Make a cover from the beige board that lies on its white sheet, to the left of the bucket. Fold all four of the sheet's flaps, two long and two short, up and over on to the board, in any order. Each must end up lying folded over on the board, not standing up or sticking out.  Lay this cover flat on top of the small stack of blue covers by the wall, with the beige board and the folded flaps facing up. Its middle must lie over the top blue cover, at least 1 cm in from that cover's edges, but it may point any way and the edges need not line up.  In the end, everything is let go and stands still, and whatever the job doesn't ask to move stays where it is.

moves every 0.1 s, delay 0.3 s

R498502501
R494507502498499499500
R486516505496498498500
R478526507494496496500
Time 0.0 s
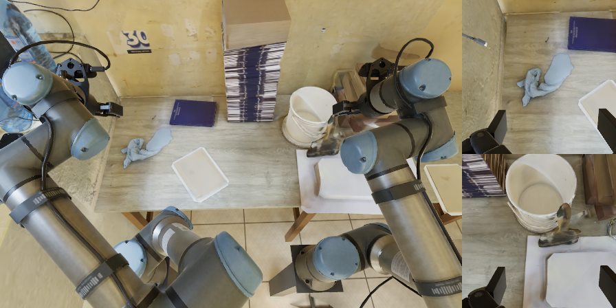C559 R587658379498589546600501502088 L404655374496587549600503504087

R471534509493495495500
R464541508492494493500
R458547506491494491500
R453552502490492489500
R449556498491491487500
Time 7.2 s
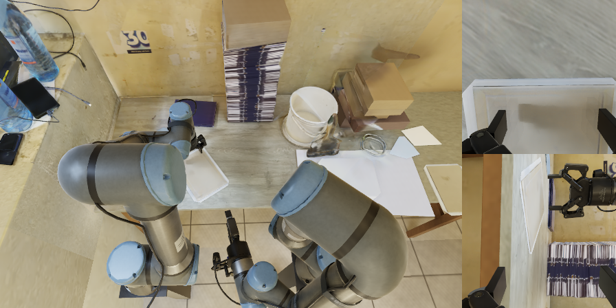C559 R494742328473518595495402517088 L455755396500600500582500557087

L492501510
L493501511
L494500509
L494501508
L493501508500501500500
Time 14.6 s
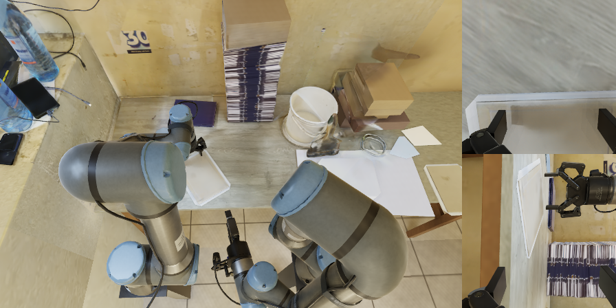C559 R494742328473518595495402517088 L455757393500600499585500553087

L507496491
L506496491
L507495490501501500500
L506495491
L507495492501502500500
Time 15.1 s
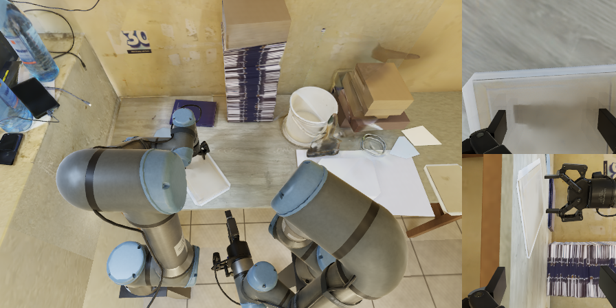C559 R494742328473518595495402517088 L458756389500600499586500551087

L507496490
L507496491
L506496491500501500500
L507495491
L507496491
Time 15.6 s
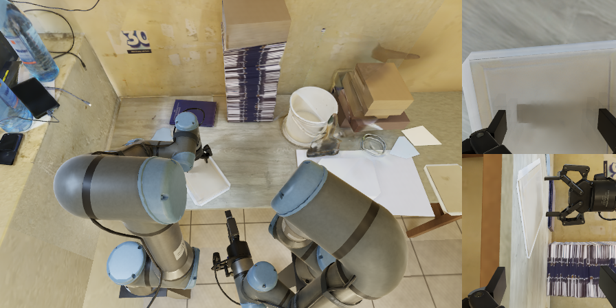C559 R494742328473518595495402517088 L461756384500600499587500549087

L507496492501501500500
L507496491
L507495491501502500500
L506496492
L505496492
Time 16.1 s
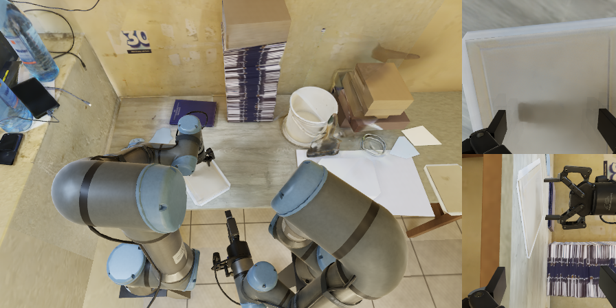C559 R494742328473518595495402517088 L464755380500600499588500548087

L505496492
L504496494501501500500
L504497494
L504497495
L504497495
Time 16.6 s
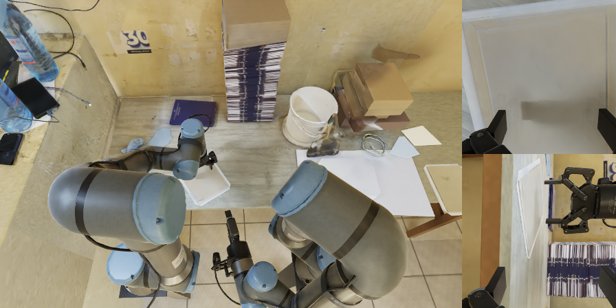C559 R494742328473518595495402517088 L466754376500600499588500547087

L504496496501501500500
L503496497
L503497497
L502497498
L502497498
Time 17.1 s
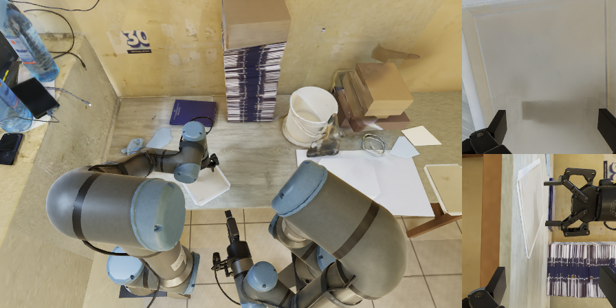C559 R494742328473518595495402517088 L468754373500600499589500546087

L502497499
L502497498
L502497498
L502497498500501500500
L502497498
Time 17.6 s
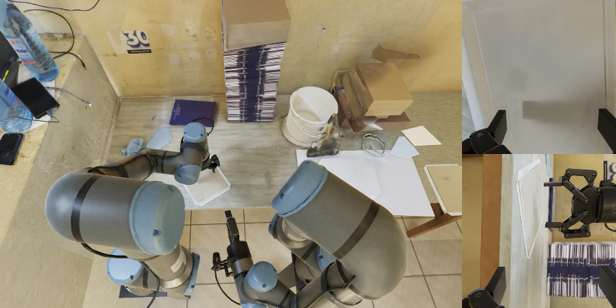C559 R494742328473518595495402517088 L469754372500600499589500545087

L502497498
L502496499
L502497499
L502497498
L502497498
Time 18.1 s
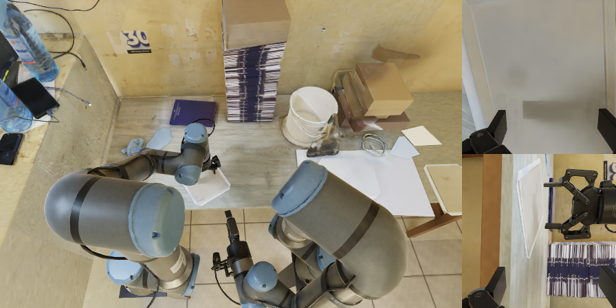C559 R494742328473518595495402517088 L470754371500600499590501545087

L502497498
L502497498
L501497499
L501497500
L500498500
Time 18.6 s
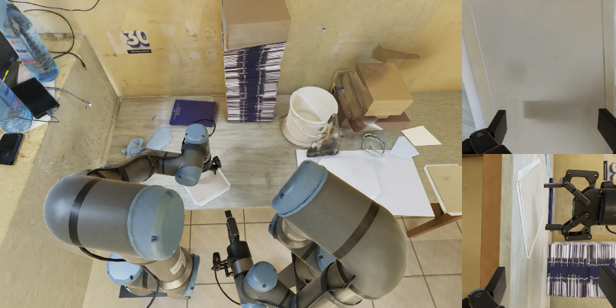C559 R494742328473518595495402517088 L470754370500600499590501545087

L500498500
L500498501
L500498501
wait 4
L497500505
L494500510500499500500
L491501514500498500500
L491503513500497500500
